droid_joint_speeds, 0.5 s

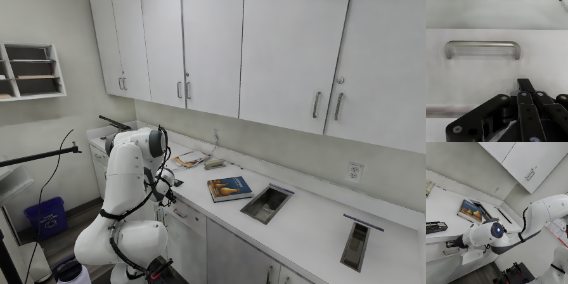R joints 47 35 -8 -117 -65 163 102, 498 403 -63, 48 -2 -88, 3 100 -1, 2. Camera -184 -505 755, 72 61 -35, 65 -76 0

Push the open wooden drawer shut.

[0.02, 0.00, -0.02, 0.00, 0.03, 0.01, -0.02, 0.98]
